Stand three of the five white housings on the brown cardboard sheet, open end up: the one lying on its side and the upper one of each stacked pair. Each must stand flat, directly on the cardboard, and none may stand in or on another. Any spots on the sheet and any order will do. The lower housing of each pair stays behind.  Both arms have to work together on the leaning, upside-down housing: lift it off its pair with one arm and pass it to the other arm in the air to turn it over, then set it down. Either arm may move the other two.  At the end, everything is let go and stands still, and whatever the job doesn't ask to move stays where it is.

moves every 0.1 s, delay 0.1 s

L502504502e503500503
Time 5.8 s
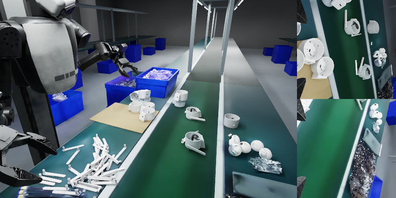C523 R440589339581558508510500400093e354583402 L477590561565558451439502421093e364572558

L509513507499500503500e510499511
L516526515498500507500e521498523
L522536521498500510500e529496530
L524543527498499513500e535493534
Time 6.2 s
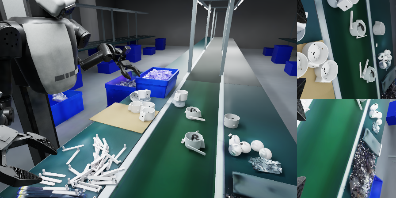C523 R440589339581558508510500400093e354583402 L482597566561562450439497421093e369571564

L523544531500499514500e538489534
L520541534502498514500e537487531
L515535534503497513500e533486526
L510526529503498510500e526487520
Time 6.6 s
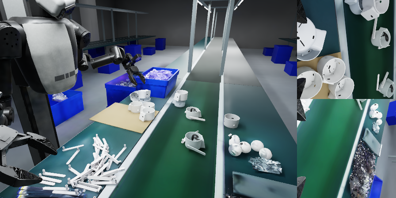C523 R440589339581558508510500400093e354583402 L490614579550573453443486419093e382567576

L506515518502499506500e516491512
L503506507e507497505
hold
hold
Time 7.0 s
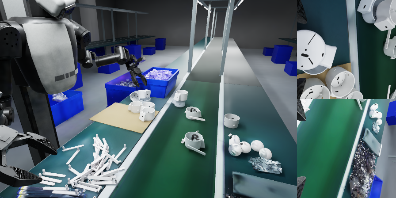C523 R440589339581558508510500400093e354583402 L492620586545577455446484418093e388564581

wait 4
L501505499
L502511498
L501511498
L501512496
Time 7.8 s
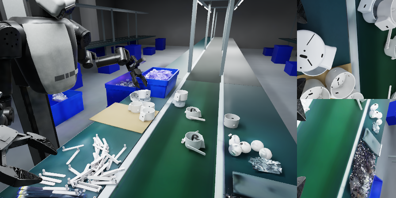C523 R440589339581558508510500400093e354583402 L493622585544577455445483418093e389565580

L503513495
L502514494
L502514495
L502515495
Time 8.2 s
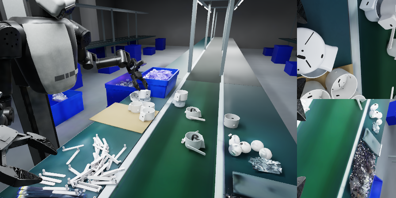C523 R440589339581558508510500400093e354583402 L494627584545577455445484418093e390566579

L501510496
L501507497
L502507497
L501505498500500500460
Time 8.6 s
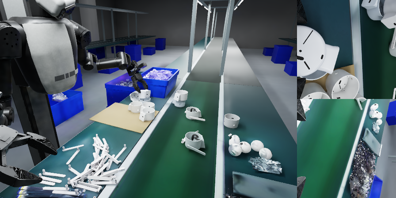C523 R440589339581558508510500400093e354583402 L495631582545577455446484418093e391567578

L500502499499500500460
L500501500500500500460
L500501500500500500460
L500501500500500500460
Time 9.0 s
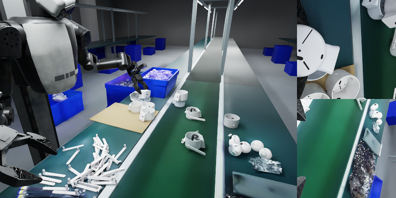C523 R440589339581558508510500400093e354583402 L495632582544577455445483418082e391567578

L500501500500500500460
L500494500
L500488500
L500469500
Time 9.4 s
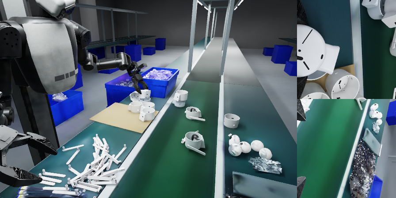C523 R440589339581558508510500400093e354583402 L495631582544577455445483418082e391567578

L500453501
L502466502
L501488502
L498501500
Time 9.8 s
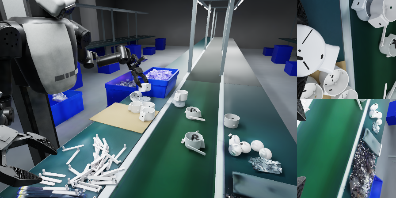C523 R440589339581558508510500400093e354583402 L495618582545577455445484418082e391564581

L498501500
hold
hold
hold
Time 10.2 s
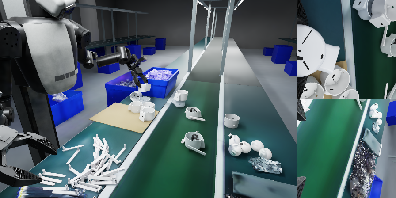C523 R440589339581558508510500400093e354583402 L495618582544577455445483418082e390564581

hold
L502499501502501499490e500499501
L509499504509504497490e501497503
L520497508518508493490e503493507
L530492505526513489490e504489511
L538486498531518486490e506486513
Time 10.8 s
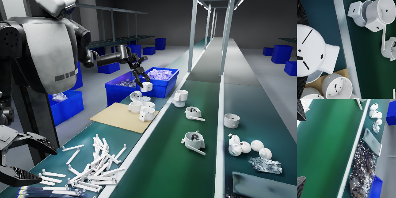C523 R440589339581558508510500400093e354583402 L502617586549582470437509422082e391562584

L545478483533524482490e508484514
L548470463534529478490e509482515
L543466437532533475490e509480515
L532465408527539473490e510478515
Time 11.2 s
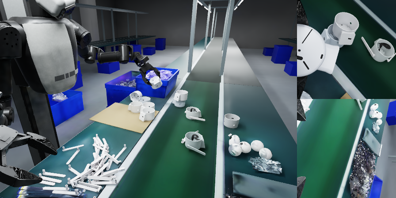C523 R440589339581558508510500400093e354583402 L523603573568572488428562468082e395555589

L511469382521543473490e512478515
L484475366515545475490e513478513
L454483357509547478490e513478512
L426489362504547482490e514479510
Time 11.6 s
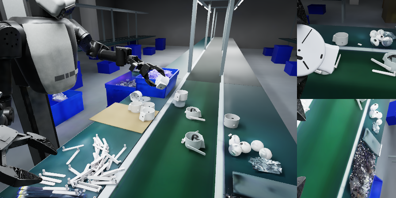C523 R440589339581558508510500400093e354583402 L523591528577551461453586520082e398547594

L404495378499545487490e513481508
L394496399495541492490e512483507
L395497424494536495490e511485505
L405495446494530498490e509488504
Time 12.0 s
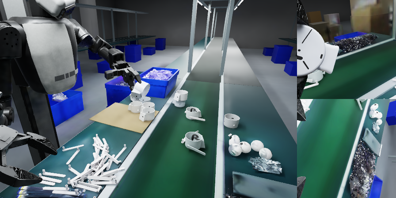C523 R440589339581558508510500400093e354583402 L481586477542534416494594535082e404539598

L427496466496521500490e507491503
L456497482497512500490e504494502
L481500494499505501490e502498501
L495501499
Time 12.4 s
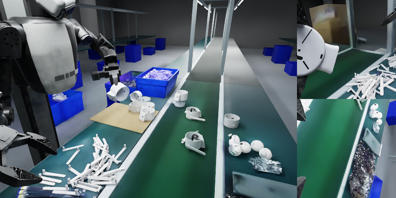C523 R440589339581558508510500400093e354583402 L461585468525530408501595531082e406536598

hold
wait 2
R503501503501499500500e501500500
R512502511504497498500e503500499
R524504523508493496500e507500498
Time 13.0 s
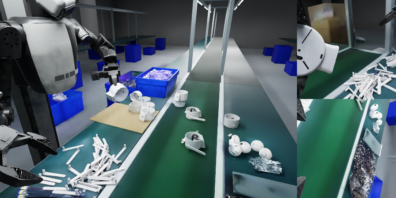C523 R441590340581558509511501401093e355583402 L460585468524530408500595531082e406536598

R535505535512489495500e511500496
R543505547516486494500e515500494
R547503558519483494500e518500494
R548502568521481494500e520499494
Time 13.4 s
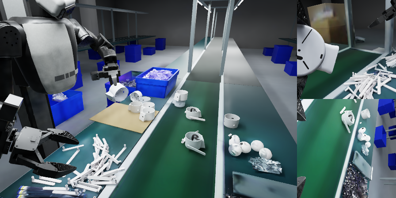C523 R458592360581545538531522408093e361583400 L460585468524530408500595531082e406536598

R546498576523480495500e521498494
R540496583526479497500e522498494
R533492587527477499500e524497493
R524491587527476501500e525496493
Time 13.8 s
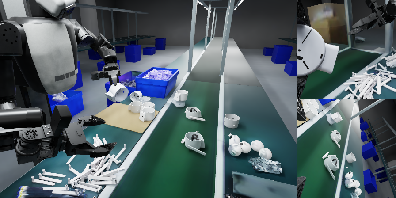C523 R474589394565519573558550436093e369582398 L460585468524530408500595531082e406536598

R516489584526477504500e525495493
R508489580526477507500e524494494
R501488574525478509500e524493494
R496490565523479511500e523493494
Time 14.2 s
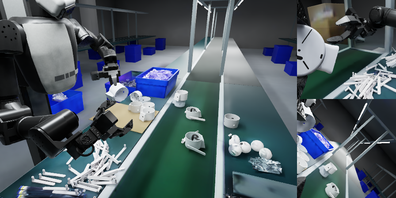C523 R478583428537489592566572482093e379580396 L460585468524530408500595531082e406536598

R491491556521481513500e521492494
R490493546519483515500e520492495
R489495537517484515500e519492496
R491497530514486515500e518492496
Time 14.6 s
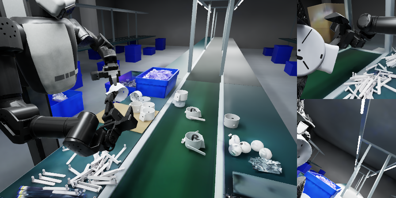C523 R473579447518466592550584521093e387577394 L460585468524530408500595531082e406536598

R492499523511489514500e515492496
R494501516509491513500e512493496
R495502511507493512500e511494497
R497502508506495510500e509495497
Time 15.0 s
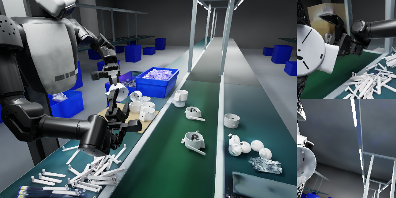C523 R471578454514456589532587538093e392575393 L460585468524530408500595531082e406536598

R498502505504496507500e507496498
R499503503501497504500e505497499
Re502499499
hold
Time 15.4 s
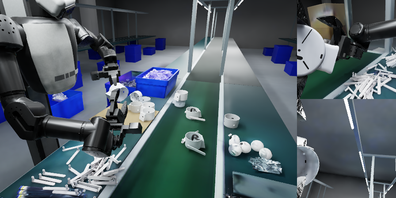C523 R470578456513453587523587544093e394574392 L460585468524530408500595531082e406536598

hold
hold
hold
R496497507501500500460
R492495513502501501460
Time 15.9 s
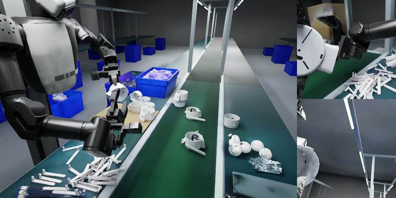C523 R470578457513453587522587544088e393574392 L460585468524530408500595531082e406536598

R493496510501501501460
R494497508501500500464
R496495508500500499479e494501496
R495496509500500500488e493501494
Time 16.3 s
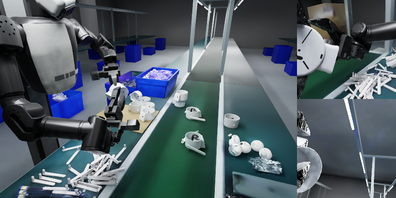C523 R468576461514452586522587545043e390576394 L460585468524530408500595531082e406536598

R494500508499500500495
R495500507
R496499505
R499498503
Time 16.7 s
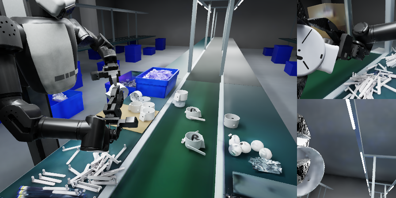C523 R465575464514452587522587544036e388576393 L460585468524530408500595531082e406536598

R499498503e499498495
R498498504e498498494
R496501505
R498499504
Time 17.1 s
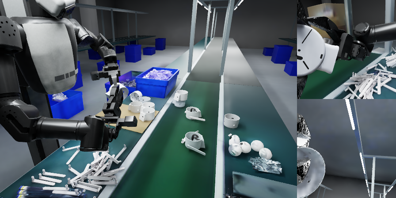C523 R465574465514452586522587545036e387576392 L460585468524530408500595531082e406536598

R499500502500500500465
R500500501500500500465
R500500500500500500475
R500500500501500500493
